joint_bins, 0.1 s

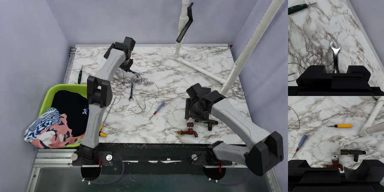R joints 29 69 52 -62 9 36, 170 -213 97, 26 -4 -97, -13 -99 1, 60. L joints -20 139 135 -68 -19 -77, 507 139 80, 37 21 -90, 83 -52 22, 19. Camera -161 44 948, 49 0 -87, 0 -100 0

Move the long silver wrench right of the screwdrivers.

128 128 128 128 128 128 209 130 127 127 132 131 145 0
